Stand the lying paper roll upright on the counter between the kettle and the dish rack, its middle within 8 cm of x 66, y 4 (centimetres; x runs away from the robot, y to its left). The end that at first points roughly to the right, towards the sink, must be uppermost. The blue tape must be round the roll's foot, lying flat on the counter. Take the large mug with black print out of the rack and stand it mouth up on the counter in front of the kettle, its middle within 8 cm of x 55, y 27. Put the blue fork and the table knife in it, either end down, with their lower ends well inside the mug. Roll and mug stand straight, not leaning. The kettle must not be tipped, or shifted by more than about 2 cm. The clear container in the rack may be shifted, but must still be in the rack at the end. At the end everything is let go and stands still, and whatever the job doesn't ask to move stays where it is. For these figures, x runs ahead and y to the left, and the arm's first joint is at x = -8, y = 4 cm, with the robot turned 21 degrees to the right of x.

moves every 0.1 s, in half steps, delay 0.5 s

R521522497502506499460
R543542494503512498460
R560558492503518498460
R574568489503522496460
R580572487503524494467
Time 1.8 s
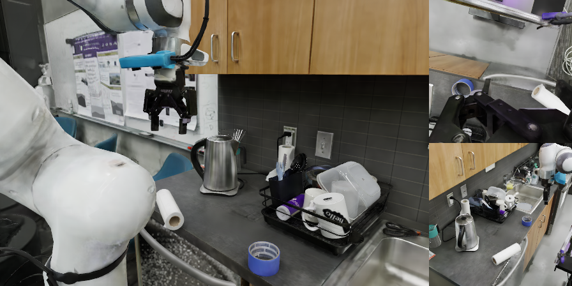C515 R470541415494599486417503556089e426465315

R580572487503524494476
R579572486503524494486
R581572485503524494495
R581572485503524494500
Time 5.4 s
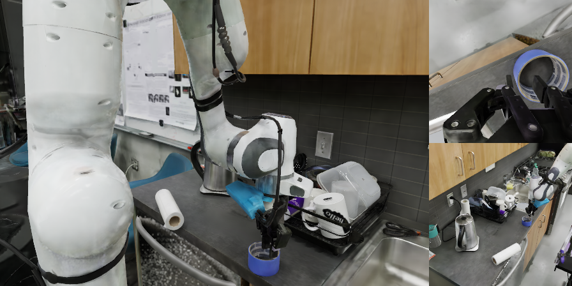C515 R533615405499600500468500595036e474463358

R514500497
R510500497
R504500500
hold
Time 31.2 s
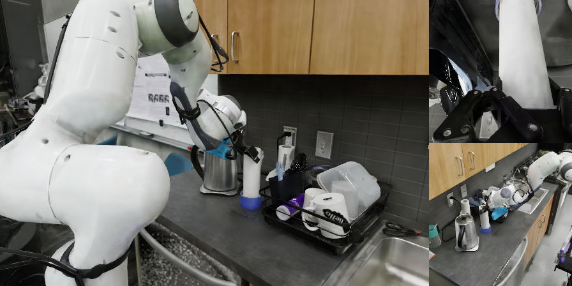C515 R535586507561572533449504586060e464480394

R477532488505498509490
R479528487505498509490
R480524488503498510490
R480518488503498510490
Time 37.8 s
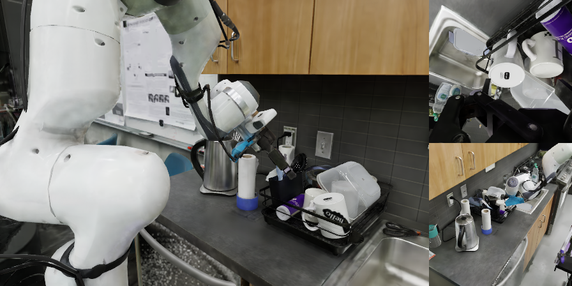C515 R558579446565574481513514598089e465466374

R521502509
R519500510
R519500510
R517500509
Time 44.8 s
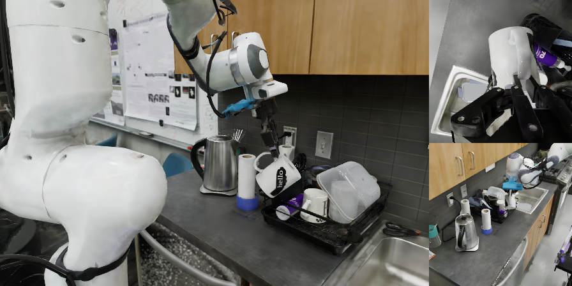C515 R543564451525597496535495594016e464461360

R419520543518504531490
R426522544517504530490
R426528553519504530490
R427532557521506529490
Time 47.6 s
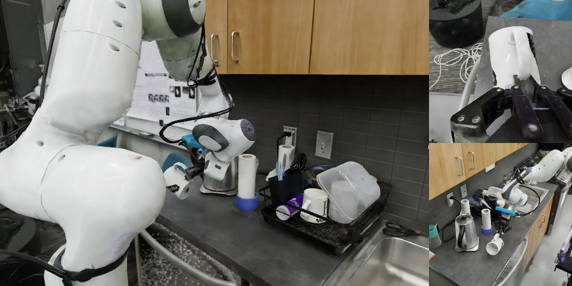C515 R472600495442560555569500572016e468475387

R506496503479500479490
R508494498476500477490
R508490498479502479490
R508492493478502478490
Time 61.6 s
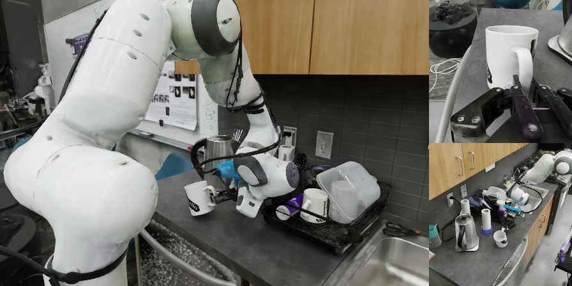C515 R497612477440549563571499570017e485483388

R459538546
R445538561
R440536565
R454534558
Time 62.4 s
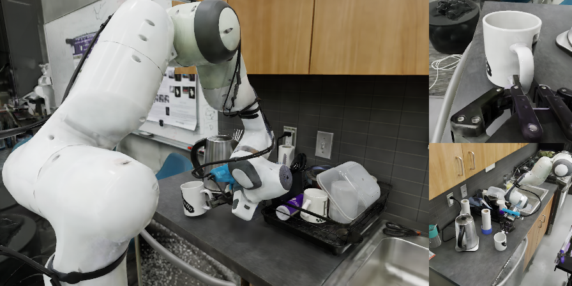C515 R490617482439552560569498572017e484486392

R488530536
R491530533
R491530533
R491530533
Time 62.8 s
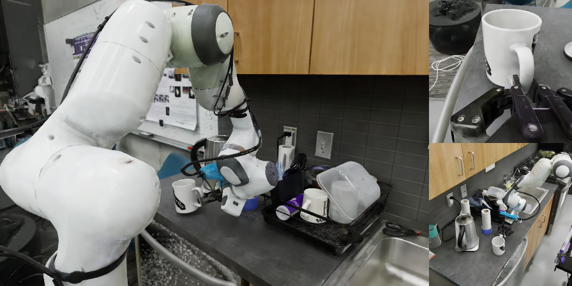C515 R484617487439552559569498573017e481486394

R491530533
R488530532
R492528530
R496528525
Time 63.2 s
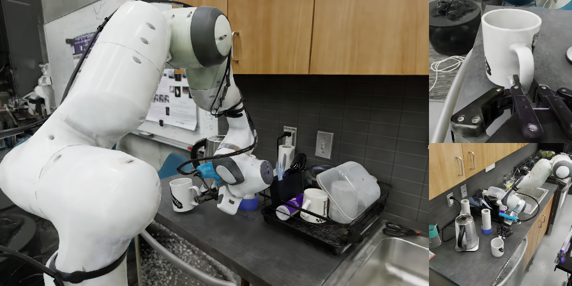C515 R482617489439552559569498573017e480487395

R501528522
R505530520
R505530520
R504528516
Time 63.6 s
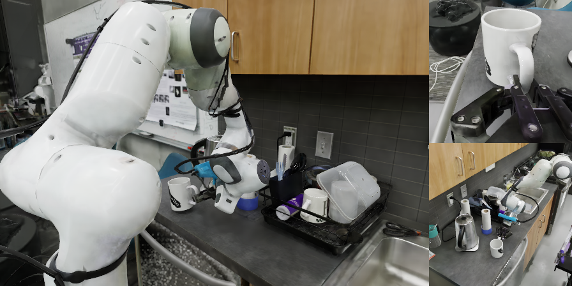C515 R480617491439552559569498573017e480487395

R504522511
R503514505
R504504503
hold
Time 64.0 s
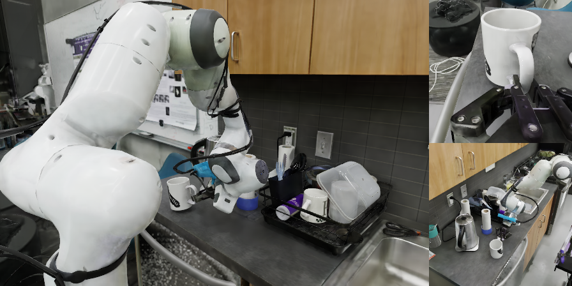C515 R479618492439552560569498572017e479488396

R503498496
R503498496
R502498495
R502498495
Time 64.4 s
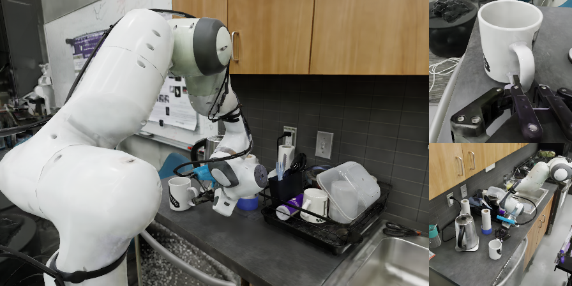C515 R479621494440552561570499571017e480491398

R502498495
R502498495
R502498495
R500498496
R500498496
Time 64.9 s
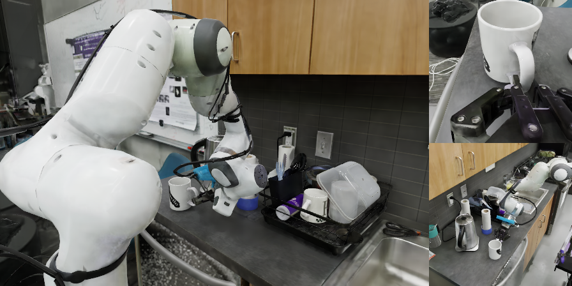C515 R479621494440552561570498571017e481491398

R498498497
R498498497
R498498497500500500528
R498498497500500500528
R498498497500500500528
R498496497500500500520
R497496499500500500511
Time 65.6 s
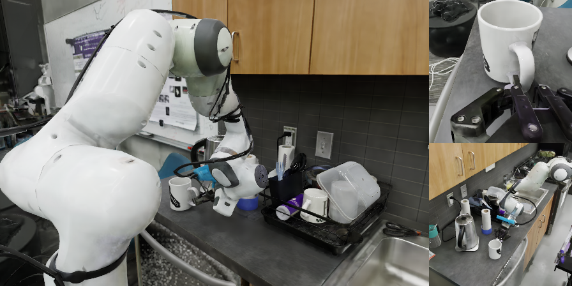C515 R480621494440551561570498571017e481491398

R497494499
R497494499
R497494499
R497496499
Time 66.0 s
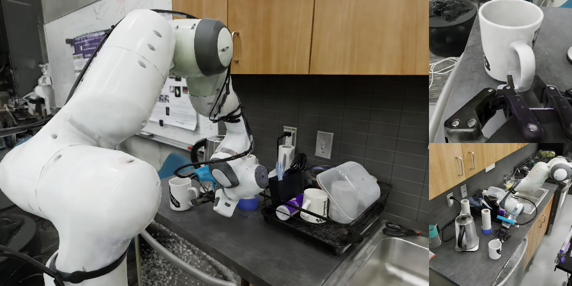C515 R480622494440552561570497571042e481491398

hold
hold
hold
hold
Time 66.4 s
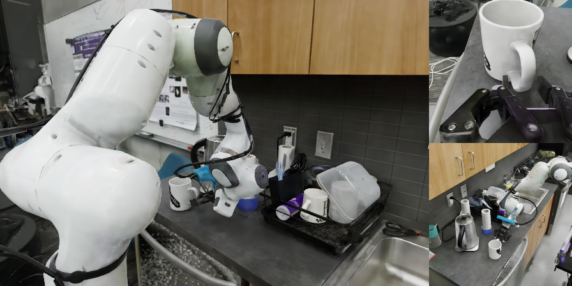C515 R480621493440552561570497571045e481491398

R522480478
R547460453
R562446443502494495500
R564436439502486492500
R558430447505474481500
R547432458506466474500
R539438467508462468500
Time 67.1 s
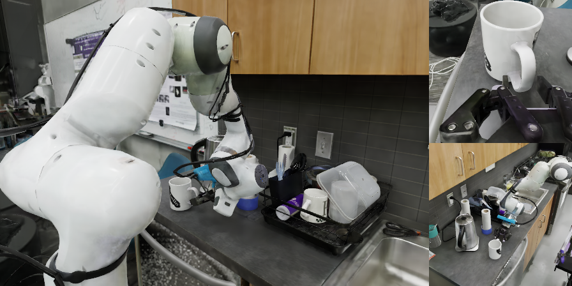C515 R482620492441552562571497571045e481489396

R533444473508460468500
R535452476508458466500
R536456478508458466500
R540458482507458464500
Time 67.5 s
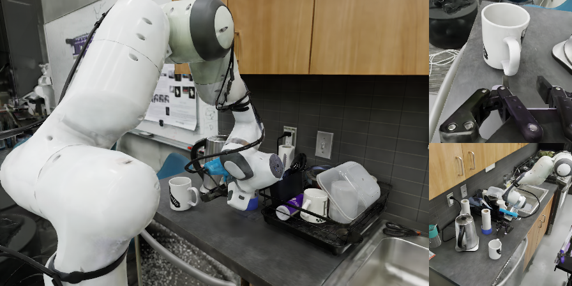C515 R491612486441555559566490574045e481484391

R542458486507460464500
R544458489506458462500
R546458488506458462500
R550458491505458460500
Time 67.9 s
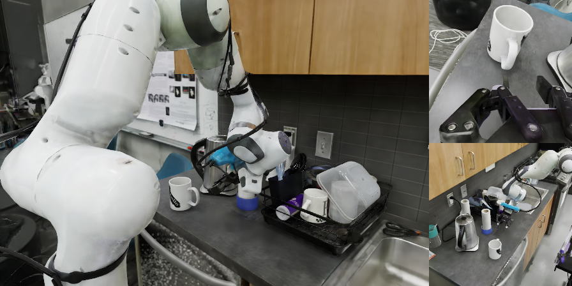C515 R497603483442563552549476584045e479478386

R552460491507458459500
R555462492507458459500
R559466495506460458500
R562470495506460458500
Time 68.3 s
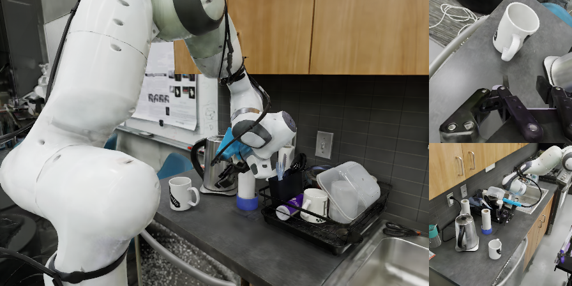C515 R502596480445571544527465590045e477475382

R563472497506460458500
R564474501506460458500
R565476502506460458500
R566478504507462459500
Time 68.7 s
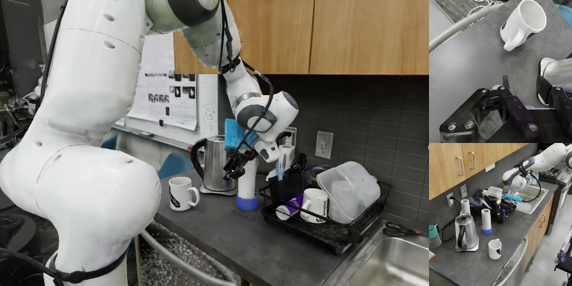C515 R508589479451578538502458591045e475472379

R567480506507462459500
R570484507507462459500
R570486507504462459500
R572488510504462459500
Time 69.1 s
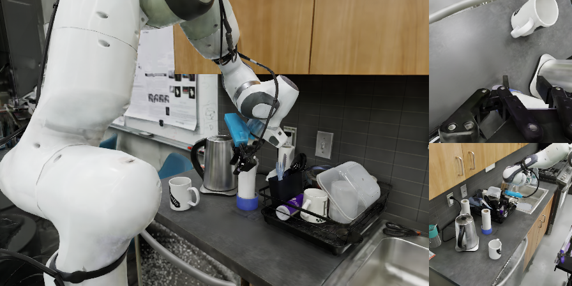C515 R515584478460585534477455586045e473470376

R571488513505462460500
R572490515505462460500
R573492516505464460500
R579496518505462460500
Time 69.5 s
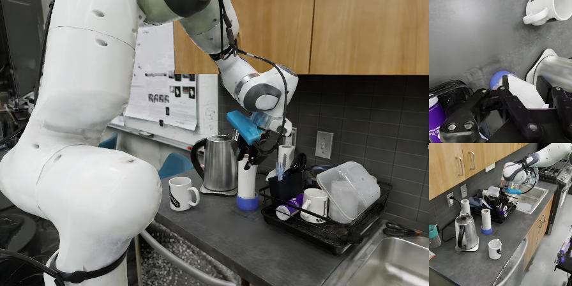C515 R524580478472590532451458576045e473469375

R580498520504462459500
R583500522504462459500
R586504523504462459500
R584506524505462460500
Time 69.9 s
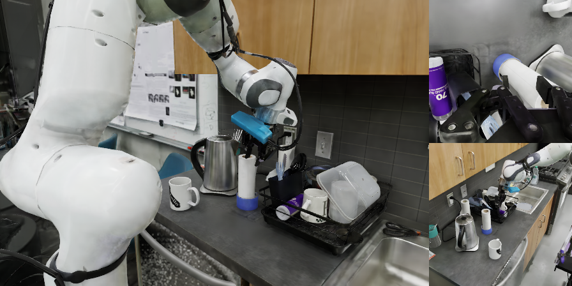C515 R532577479483593533432465564045e473469375

R581508521503466464500
R573510521501472469500
R556510519499480478500
R550510520500482479500
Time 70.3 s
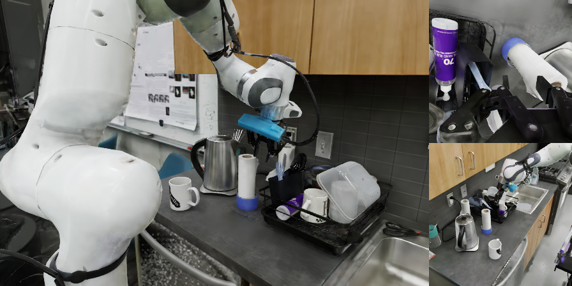C515 R539575481493593535418475552045e473469375

R546508520499484482500
R545508519499484482500
R546508518499484482500
R546510518499484482500
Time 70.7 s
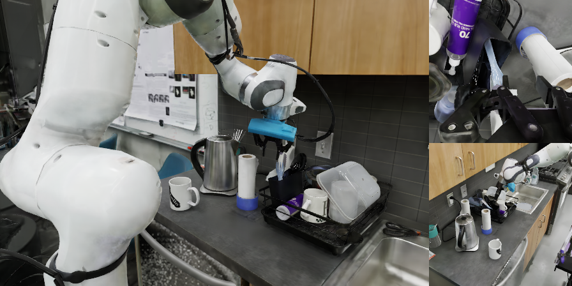C515 R548575482503592539408487537045e474470376

R546510518500484484500
R540510519499488487500
R535510517499492489500
R530510517498494492500
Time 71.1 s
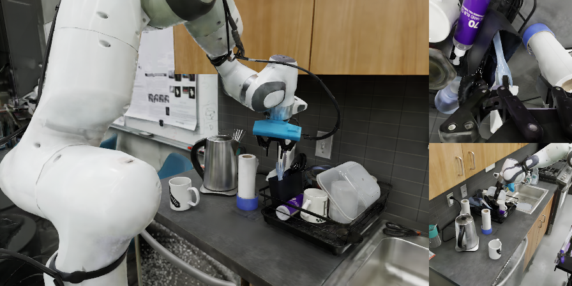C515 R550574483506591540406492532045e474470377

R525510516498494492500
R525510516497494495500
R525512516497496495500
R523512512497496495500
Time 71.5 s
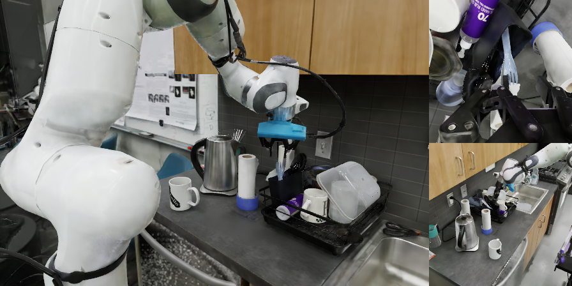C515 R553574483509590542404497527045e475471377

R517510509
R510504506
R504500503
R498496501
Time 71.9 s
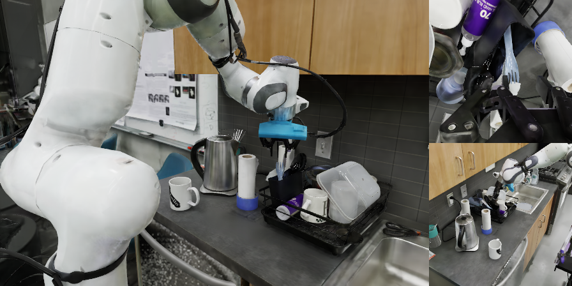C515 R554574484510590542403498526045e476472378

R496496497
R495496496
R495498496
R495498496
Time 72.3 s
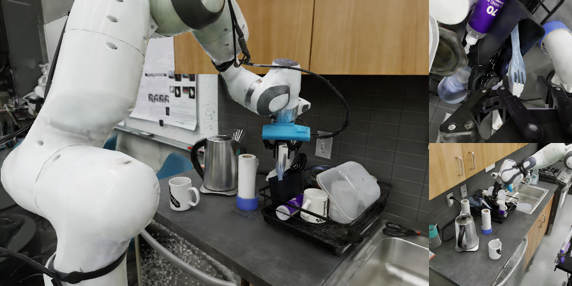C515 R557576486511591541403500525045e477473380

R495498496
R495498496
R495498496
R495498496
R502516508501498502507
R509534520501494502507
R509534520501494502507
R515546526
R517548534503496501500
R519548538
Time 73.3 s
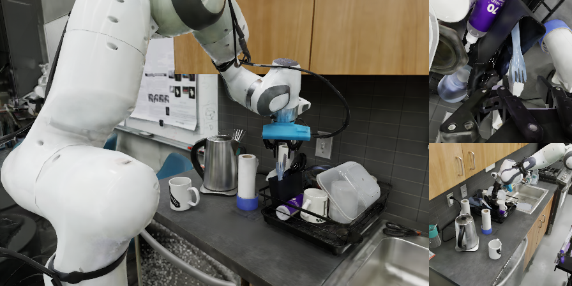C515 R557576486511591541403500524045e478474380

R518536536
R516532532
R515528531
R514526529
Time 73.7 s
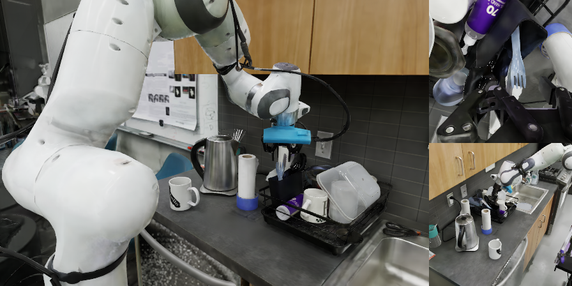C515 R557580487509591540402501521052e479475382

R513526527
R513526527
R513528527
R512526525
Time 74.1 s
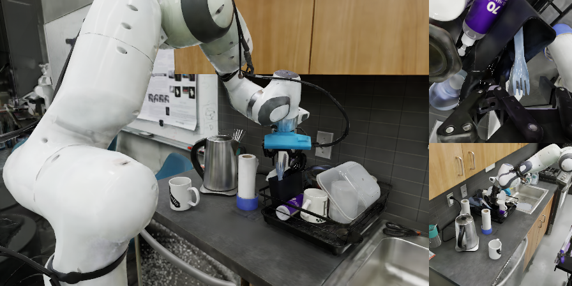C515 R558585489509591540402501520052e481478384

R511522524
R510516522
R509512520
R510508517
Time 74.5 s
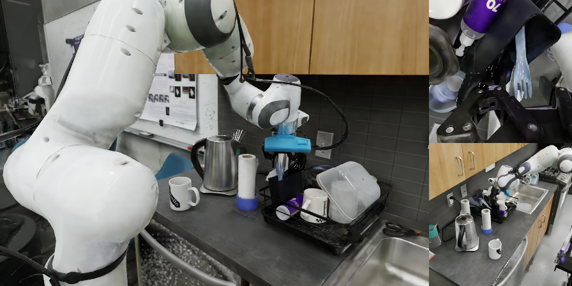C515 R558588491509591540402501520052e482480386

R509508516
R508508514
R506508510
R503504505
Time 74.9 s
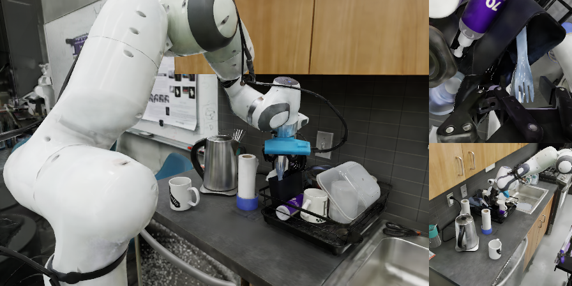C515 R558589491509591540402501520052e483481387

hold
hold
hold
hold
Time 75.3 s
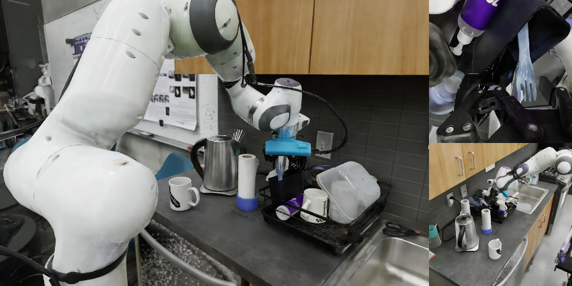C515 R559590493509591542402500521052e484482388

hold
hold
hold
hold
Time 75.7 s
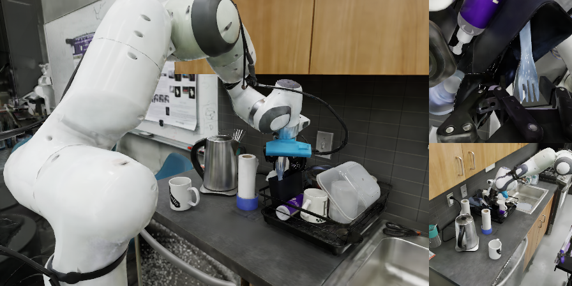C515 R560591494509590542402500521052e484483388

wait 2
R496498497500500500460
R496498497500500500460
R496498497500500500460
R498498497500500500460
R498500497498500501469
R495502498498498501476
R495502498498498501477
R495502498498498501478
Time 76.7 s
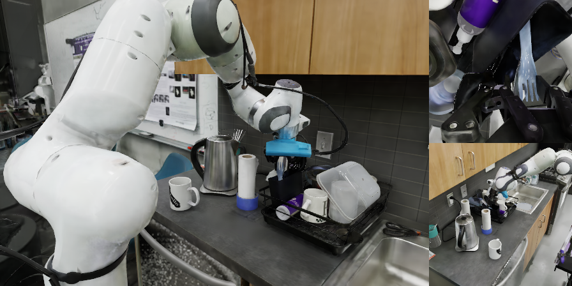C515 R560590494509590542402500521031e484483388

R495502498498500501478
R495502498
R495502498
R495502498
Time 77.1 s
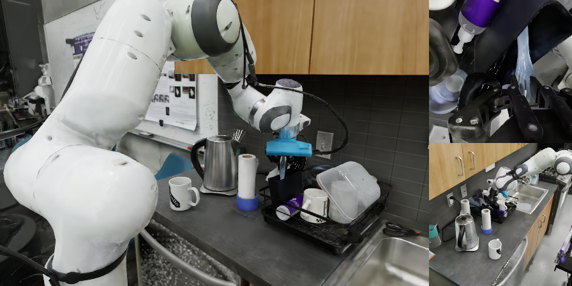C515 R560590494509590542402500521022e484483388

R495502498
R496472493510508497490
R496444489521518493490
R498416485533526489490
R502396478538530486490
R503386469537530484490
R506380462535530485490
R506376458531528485490
R508372457527526487490
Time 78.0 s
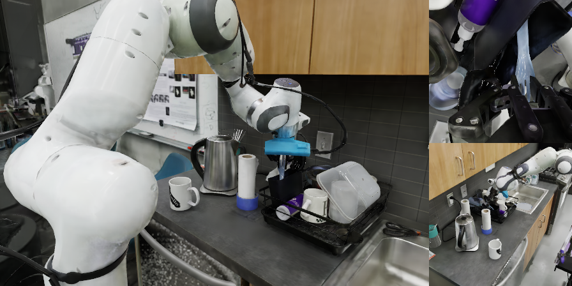C515 R559585494513587548404500527022e482480386

R487388464519514489490
R468408472513504490490
R445448483505492493490
R432478492500484496490
